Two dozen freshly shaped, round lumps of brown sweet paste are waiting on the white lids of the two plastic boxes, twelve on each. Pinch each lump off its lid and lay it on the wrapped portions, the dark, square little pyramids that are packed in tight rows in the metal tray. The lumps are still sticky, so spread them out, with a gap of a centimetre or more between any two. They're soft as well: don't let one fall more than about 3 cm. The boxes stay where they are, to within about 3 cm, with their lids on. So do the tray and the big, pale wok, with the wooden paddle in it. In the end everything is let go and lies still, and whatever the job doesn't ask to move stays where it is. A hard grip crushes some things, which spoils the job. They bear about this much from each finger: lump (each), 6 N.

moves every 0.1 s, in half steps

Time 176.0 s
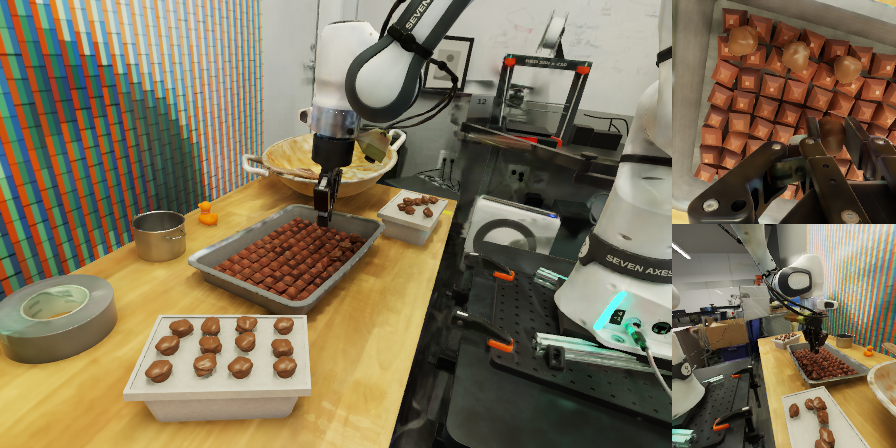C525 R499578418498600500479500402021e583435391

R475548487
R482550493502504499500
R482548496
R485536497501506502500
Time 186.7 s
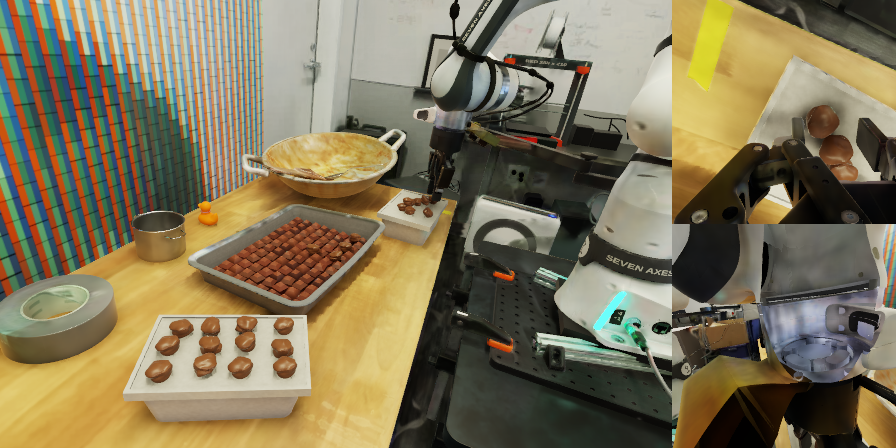C525 R568580472499600500502500400040e604430401

R508528507500496497481
R505518509500496497481
R500514510502496499484
R500514510502496499493
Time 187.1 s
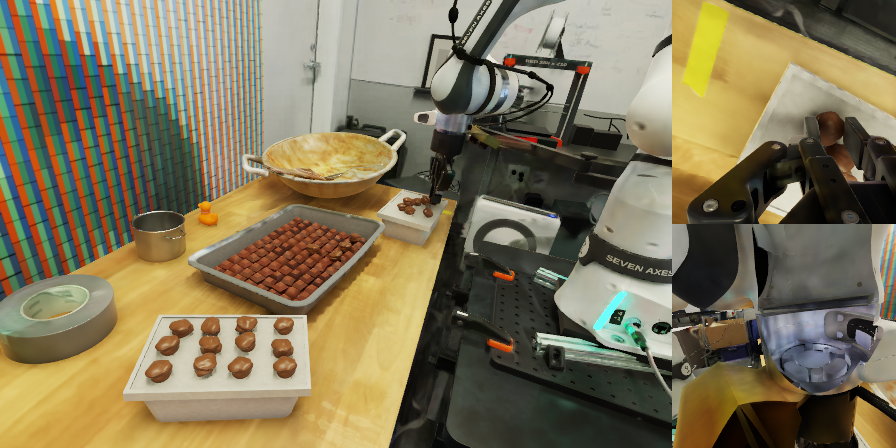C525 R569581472500600499502499400021e603430402

R500514510
R500514510
R500514510
R500514510
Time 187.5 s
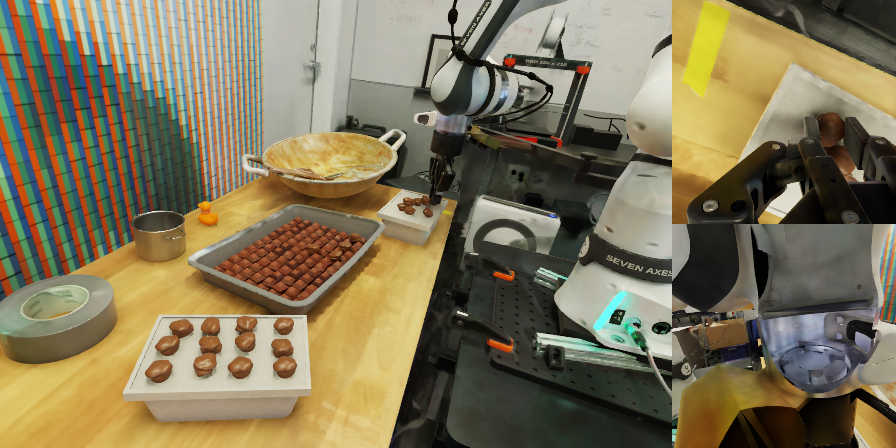C525 R569582472500600500503500400021e603430402

R500510510
R499506508
R499502508
R498480507
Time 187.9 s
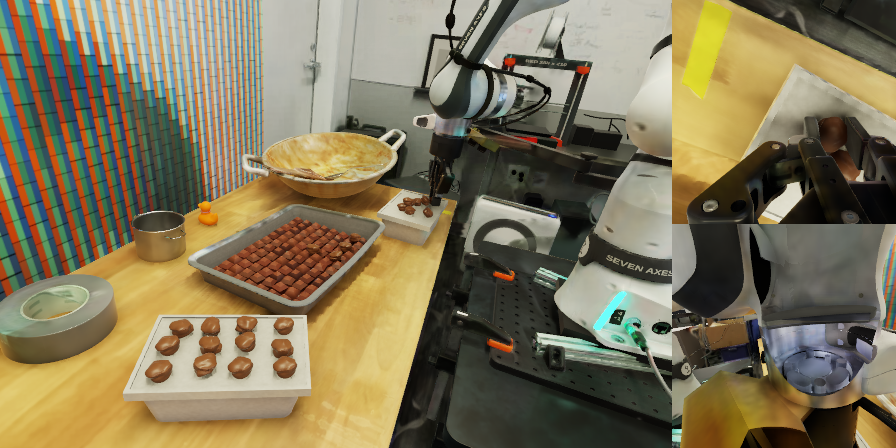C525 R569583472500600500503500400021e602431403

R498458507
R500430503
R504406495
R506414485
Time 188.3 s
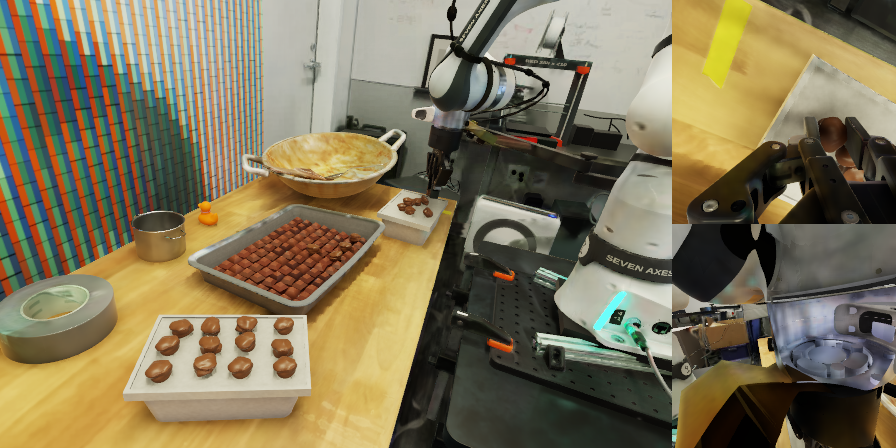C525 R568578476500600501505501400021e603430402

R508432478
R509456475496504498500
R512474473496506498500
R512482473495506496500
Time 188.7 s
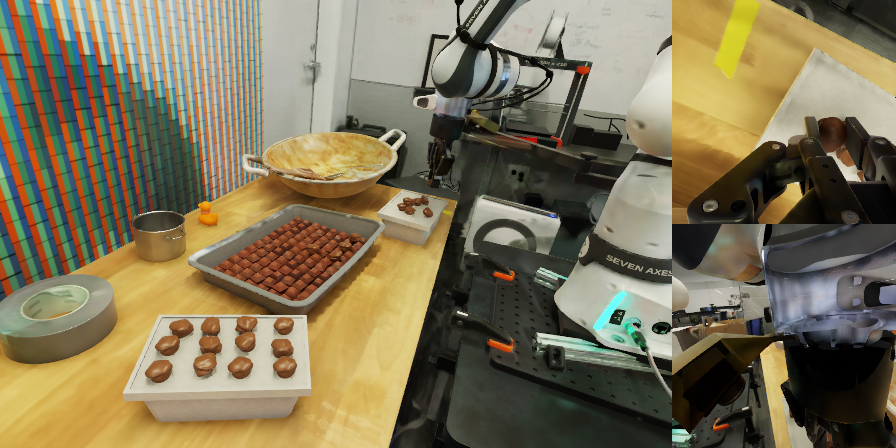C525 R567573476499600502505502400021e606428398

R512484473495506496500
R510484477
R507484482
R503488488
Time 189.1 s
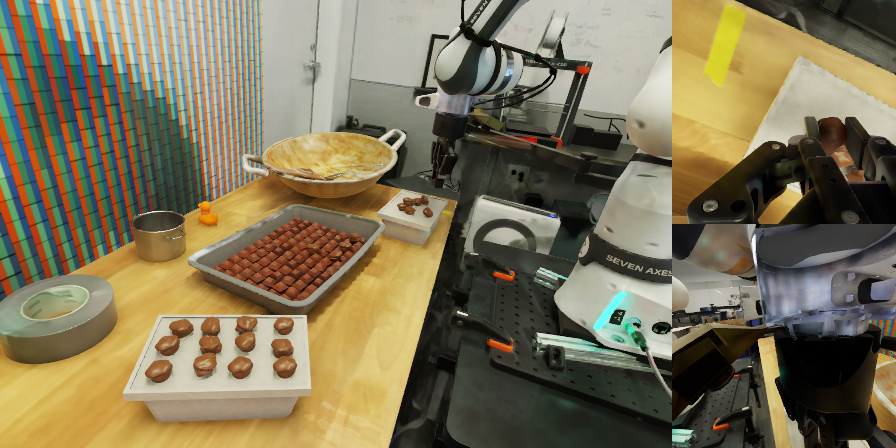C525 R569571473500600500503500400021e608428396

R501494494
hold
R498504501
R498506504
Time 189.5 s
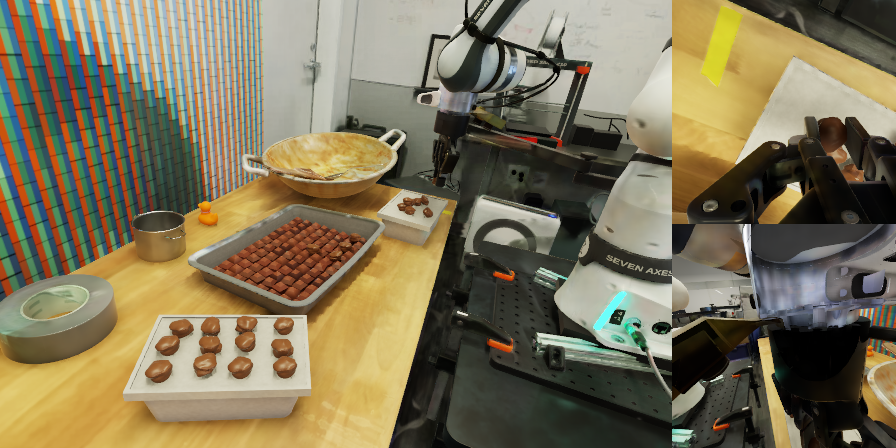C525 R569570472500600500503500400021e609427394

R498504504
R498504504
R499504506
R499504506
R498504504
R498504504
R498504504
R498504504
R496504505
R496502505
R496500505
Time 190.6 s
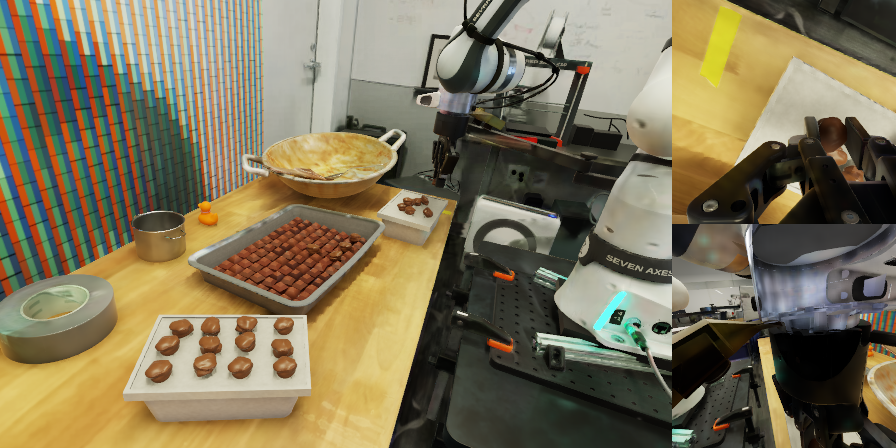C525 R569571472500600499503499400021e608427395

R498500504
hold
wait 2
R475502484
R451504467
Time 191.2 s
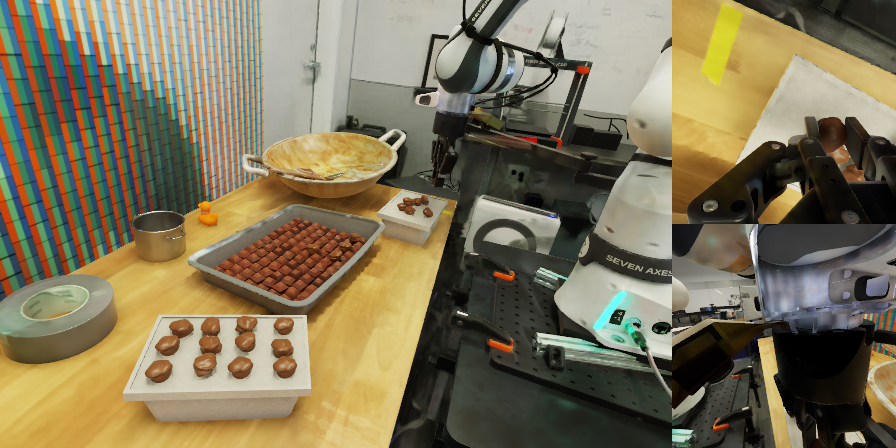C525 R568571472500600499503499400021e608427395

R446504463
R433506453
R430506448
R426508444
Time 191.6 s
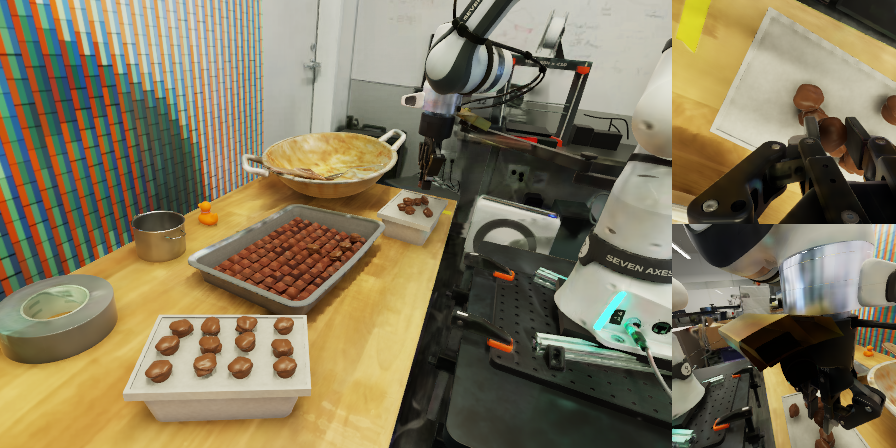C525 R558571466501600499504499400021e606427394

R442508454
R439508454
R437508455
R428508450
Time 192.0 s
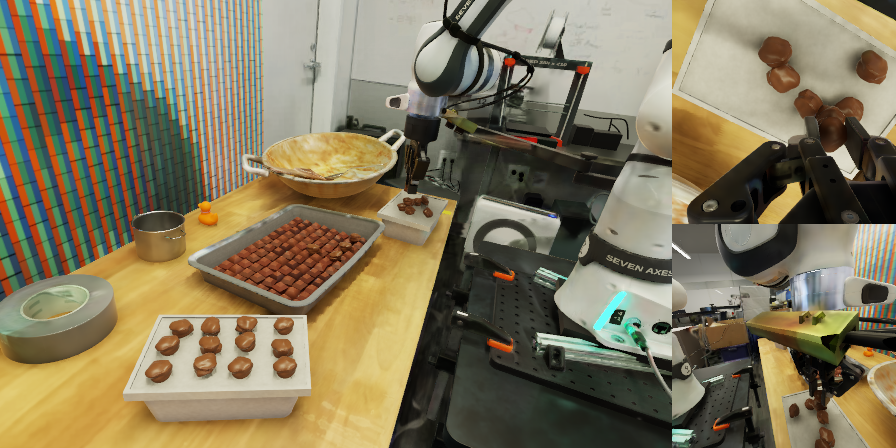C525 R548572459501600499504499400021e603428393

R438506459
R435506459
R433508459
R424508455
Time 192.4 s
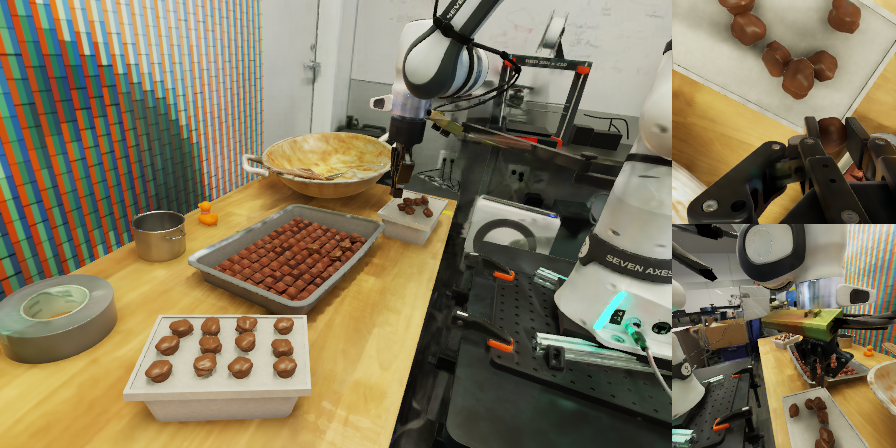C525 R538573451501600499503499400021e601428392

R436508463
R434510460
R431510460
R423510453
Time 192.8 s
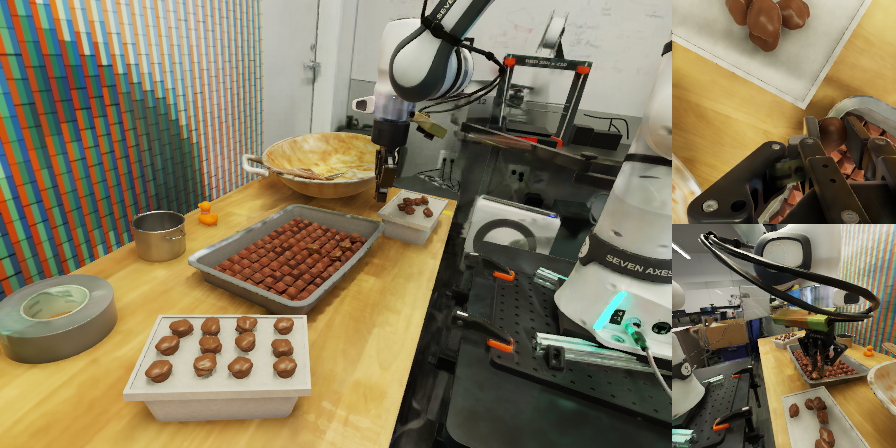C525 R529573445501600499503499400021e597429392

R435508462
R433510459
R431510457
R425510452
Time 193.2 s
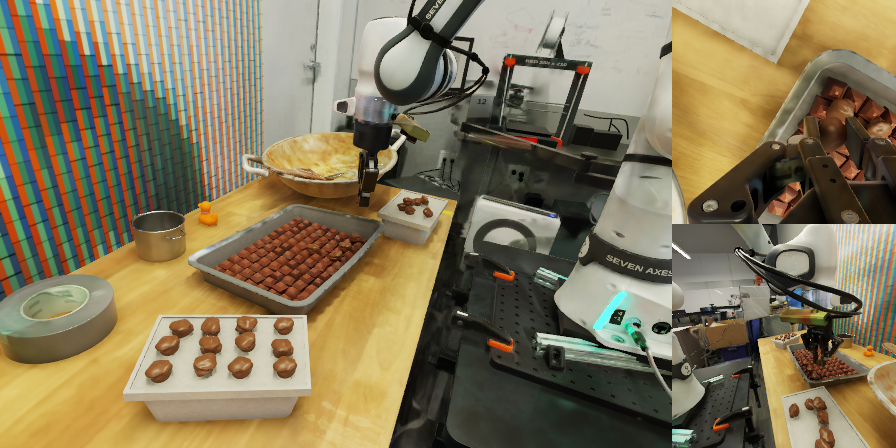C525 R518574438500600500503500400021e593431392

R437508461
R435518459
R435526459
R430532456
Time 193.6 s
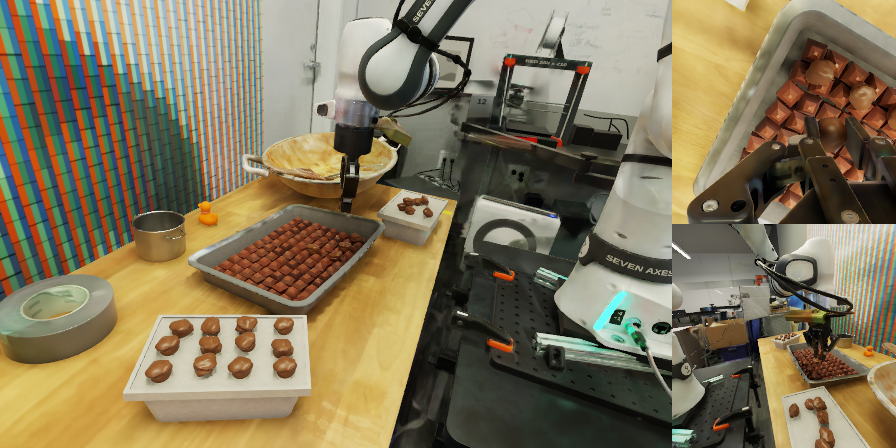C525 R509576431500600500503500400021e588433393

R443530463
R454542477500500500500
R468548492
R477552500502500503500
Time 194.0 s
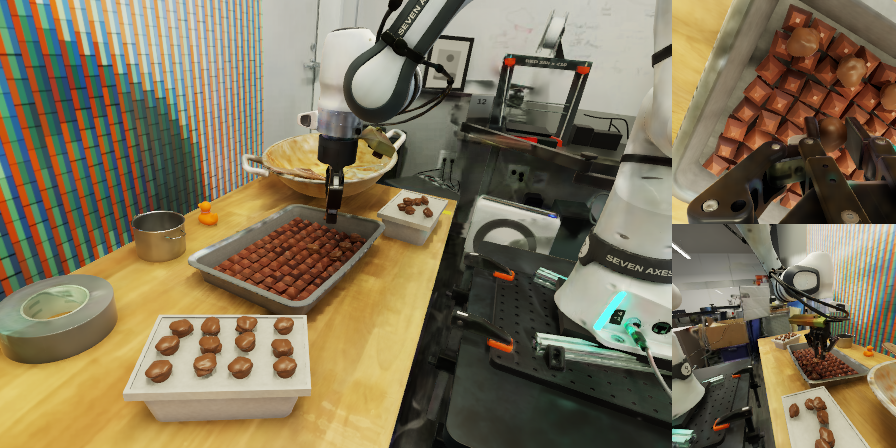C525 R503581427500600500504500400021e582436395

R481550502
R486538501
R488530501
R491524502
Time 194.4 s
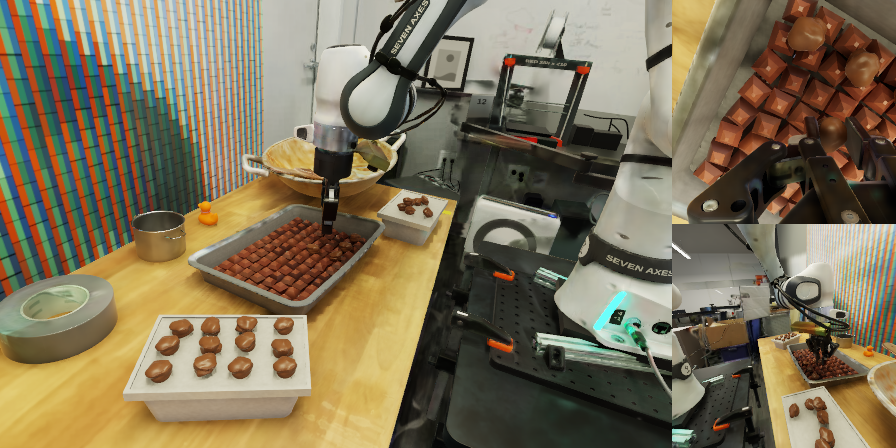C525 R501587427500600500504500400021e578439397

R494522502
R496522501
R497518502
R502512499
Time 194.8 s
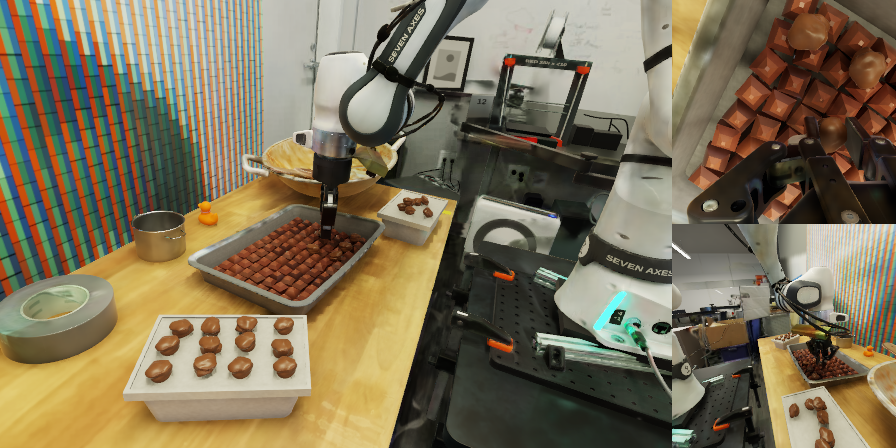C525 R501589427500600500504500400021e576440398

R508508497499502498500
R508504497
R508502497
R506500498
R506500498
R506500498
R506500498
R506500498
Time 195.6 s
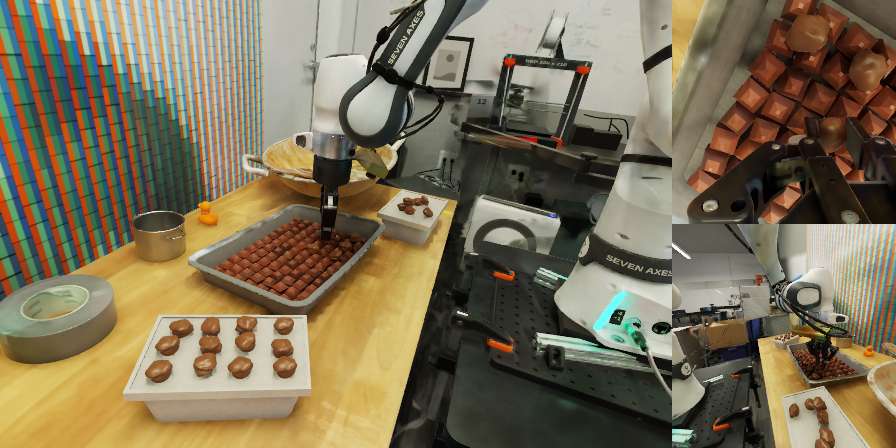C525 R501590427500600500504500400021e576441398

R506500498
R506500498
R506500498
R506500498
R506500498
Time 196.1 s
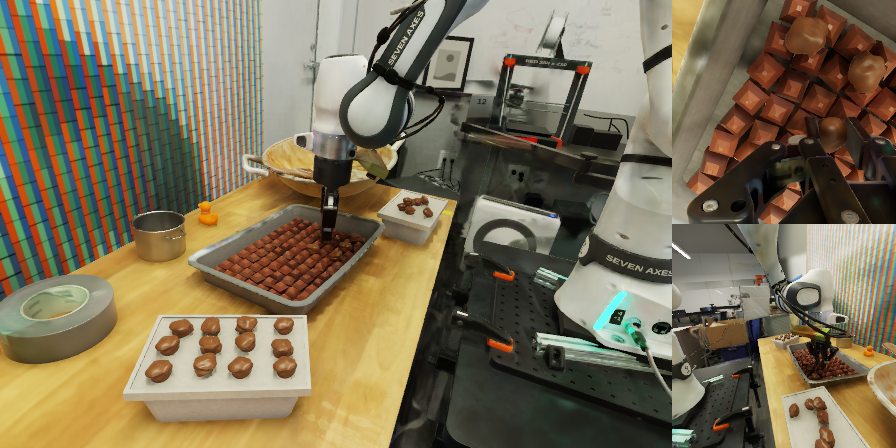C525 R501590427500600500503500400021e576441398

hold
hold
hold
hold
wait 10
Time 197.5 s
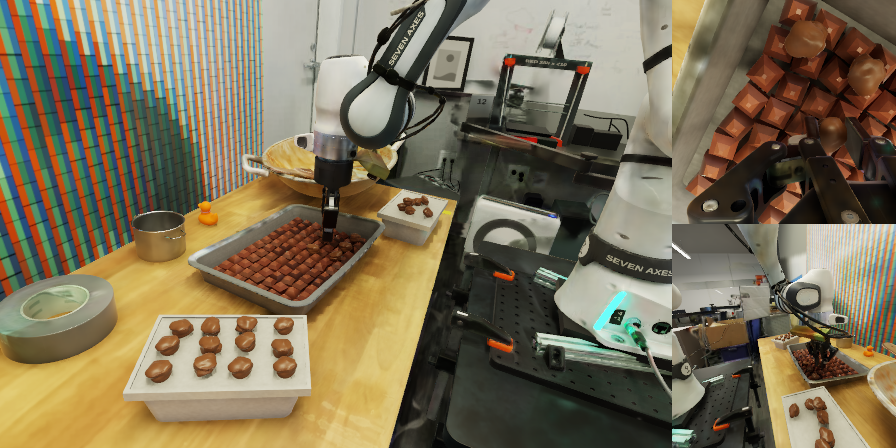C525 R502590427501600500503500400021e576441398

R499496498500500500515
R499498498500500500515
R499498498500500500513
R499500498500500500505
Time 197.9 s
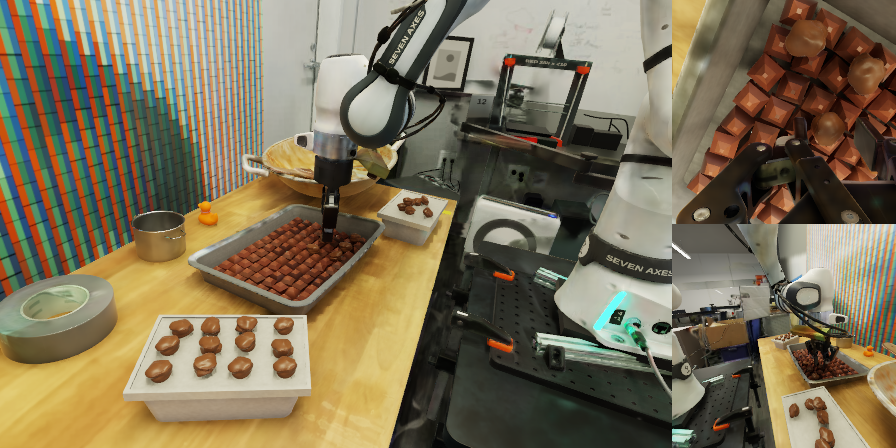C525 R502590427500600500503500400037e576440398

R500500497
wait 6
R500468500
R500436500
R523408517
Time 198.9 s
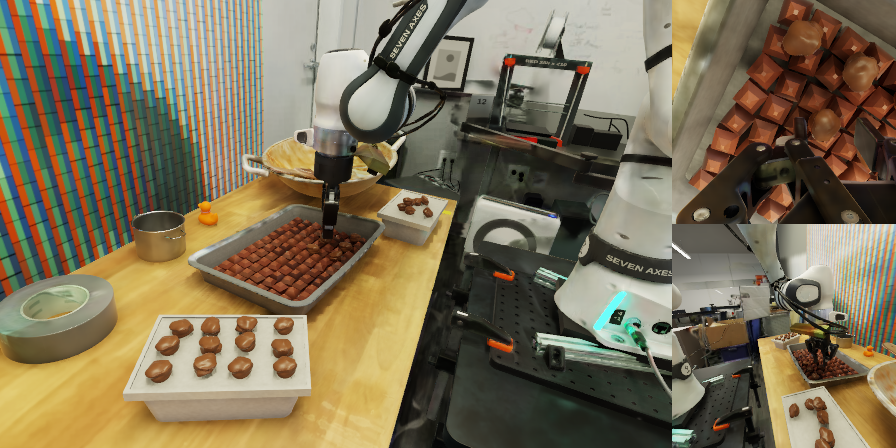C525 R502588427501600500503500400037e577439397

R550392535
R575416551501498502506
R591446561501496502506
R596474562
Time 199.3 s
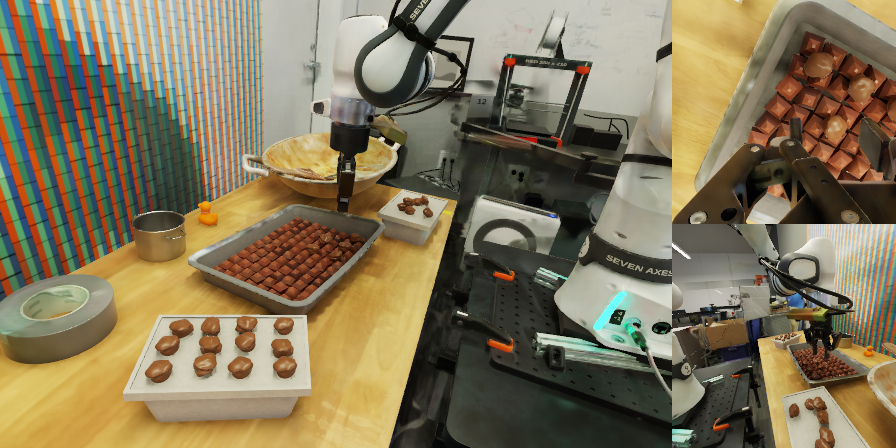C525 R510574433501600500501500400043e589432393

R572494543
R566498545
R562498548
R570496557
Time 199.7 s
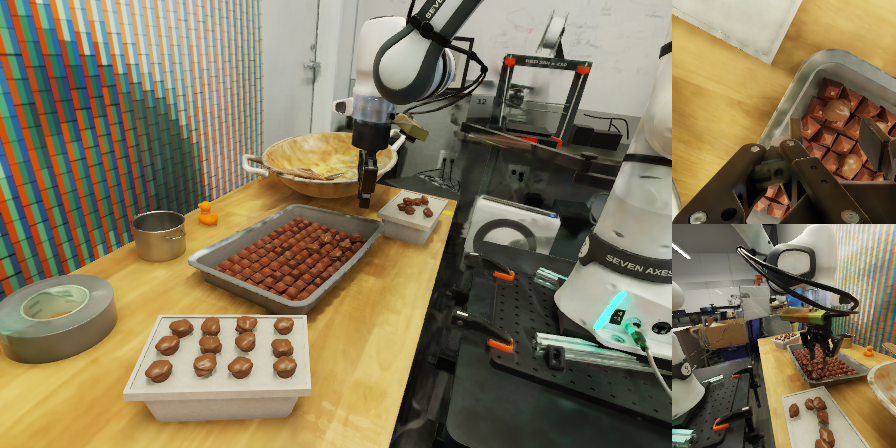C525 R521574439502600499501499400043e594430392

R554496550501496504500
R556494553501496504500
R559492556504496505500
R568492561504494505500
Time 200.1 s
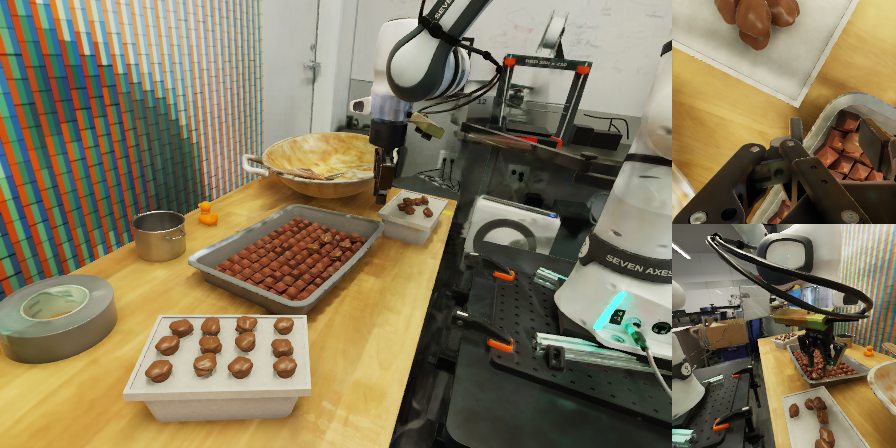C525 R531573445502600498501498400043e597429392

R553494552504494505500
R557494554504494505500
R559494556504496505500
R567492564504496505500
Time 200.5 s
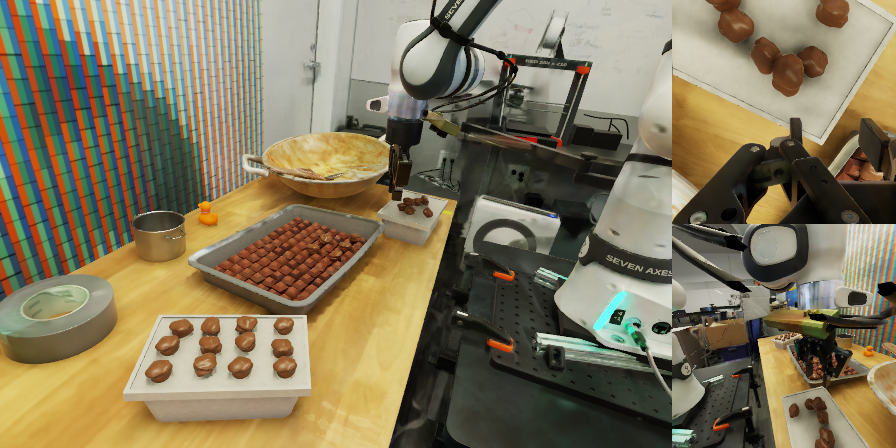C525 R540573451503600498501498400043e601428392

R552494554505496506500
R556494555505496506500
R558496559505494506500
R563498562505494506500
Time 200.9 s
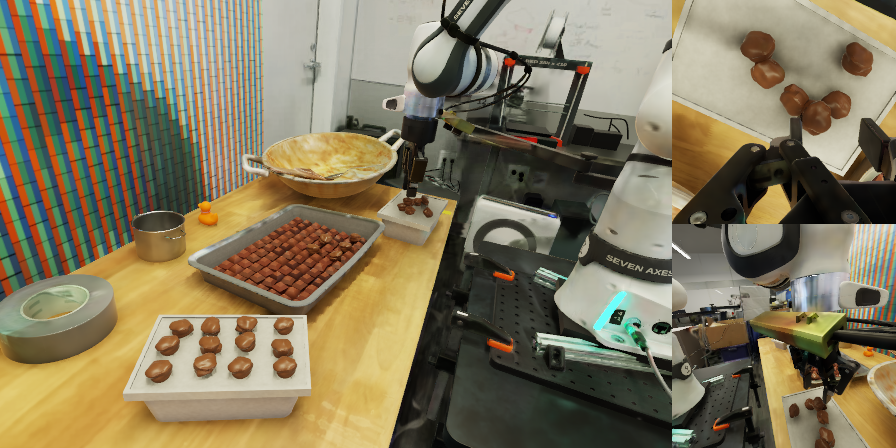C525 R549572457502600497501497400043e603428393

R551498556506494505500
R546504553506496505500
R537508547506496505500
R532510544506494505500
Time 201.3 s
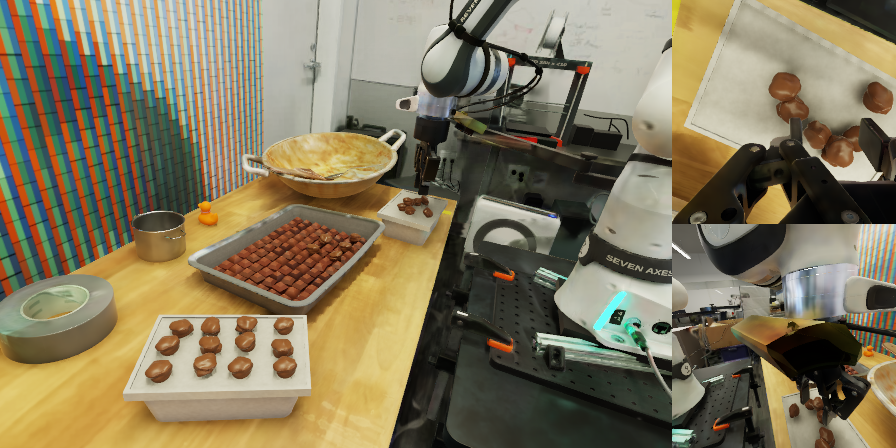C525 R557573462502600497501497400043e605428394

R529512544505494504500
R525512542505494504500
R521514540505496504500
R517516538507496502500
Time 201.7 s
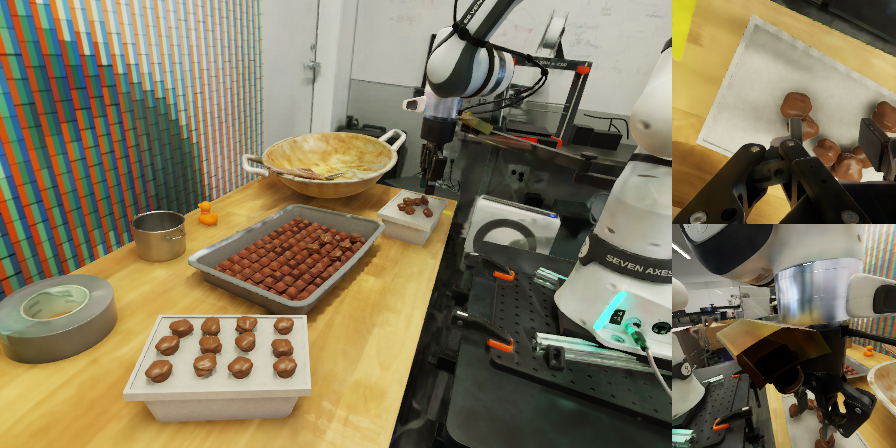C525 R561573465501600497501497400043e606428394

R515516536507496502500
R514518537507496502500
R515518539507494502500
R511518537507494502500
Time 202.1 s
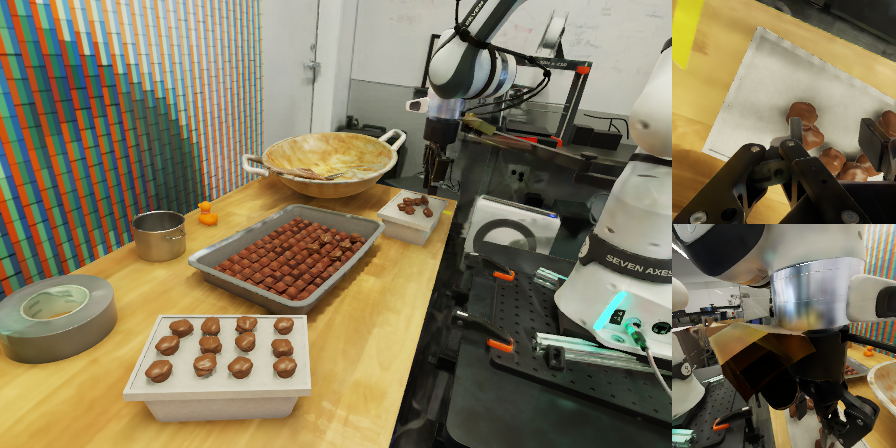C525 R563574466501600497501497400043e606428395

R509516534507494502500
R505514532505496504500
R502512529505496504500
R502512529507496502500
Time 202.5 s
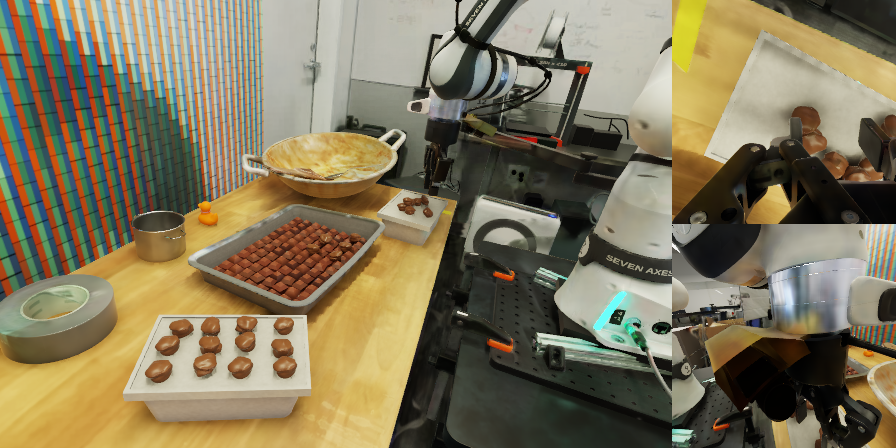C525 R563574467501600498501498400043e606428395

R502512529506496501500
R501512524506496501500
R502510519
R500506513
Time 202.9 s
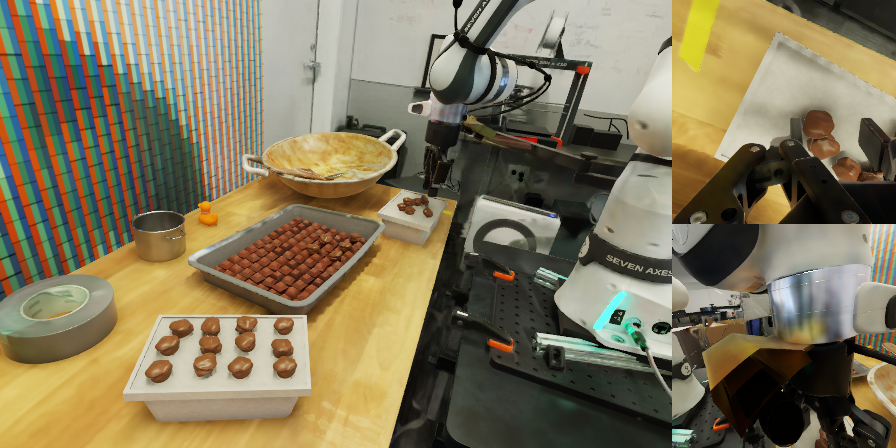C525 R564576469500600500503500400043e605428397

R497500510
R496496505
R498496504
hold
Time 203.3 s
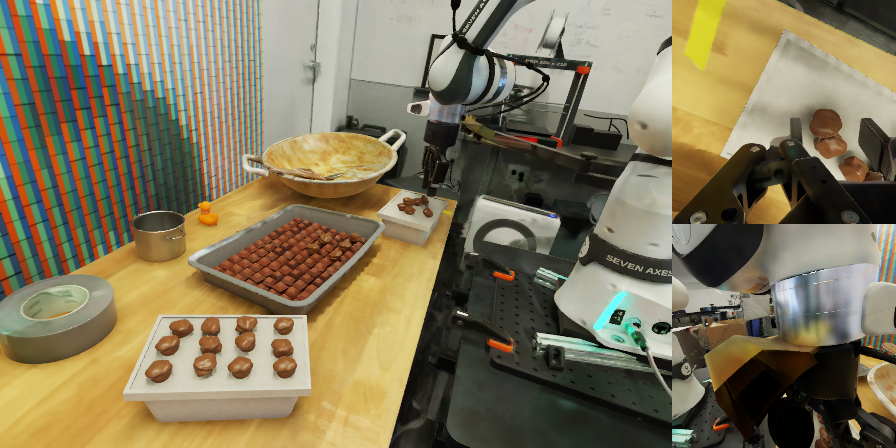C525 R563576470500600501503501400043e604429398

hold
R502498496
R502498496
R502498496
R502498496
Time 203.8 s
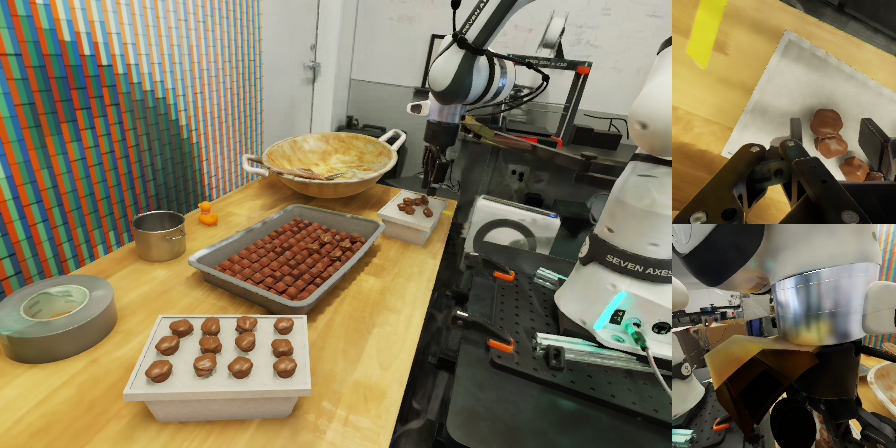C525 R563576470500600501504501400043e604429398

R502498496
R502498496
R502498496
R502498496
R502498496
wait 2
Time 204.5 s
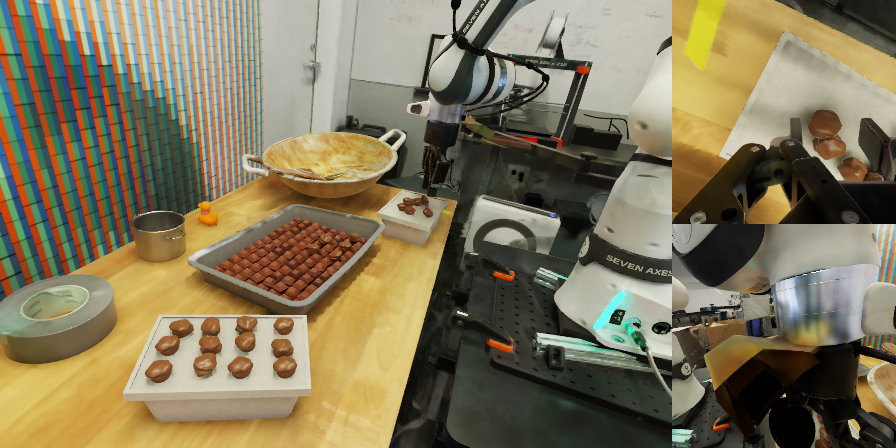C525 R564576470500600500504500400043e604429398

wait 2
R494512505
R489528509502500503500
R489540509
R487552510
R492546506501500502500
R497536502498500501500
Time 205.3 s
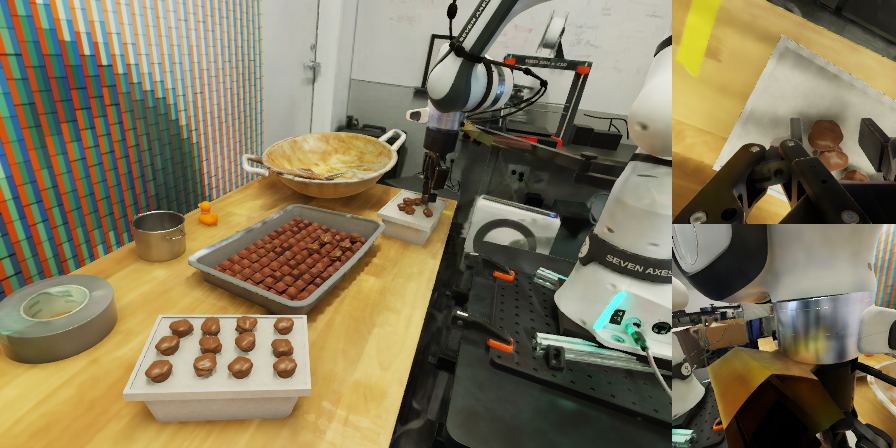C525 R564580469501600500503499400043e603430400

R492524503500500503480
R489516509502500503480
R487512510502500503483
R487512510502500503491
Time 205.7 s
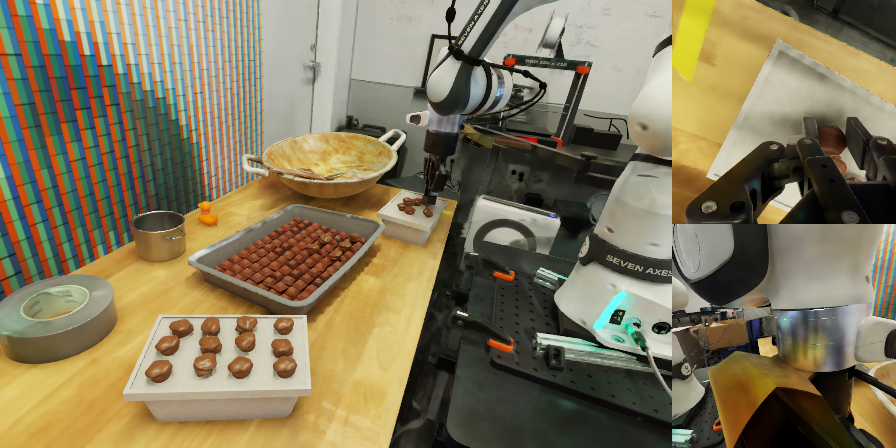C525 R565581469502600499503499400023e602430401

R487512510
R487512510
R487512510
R491510507
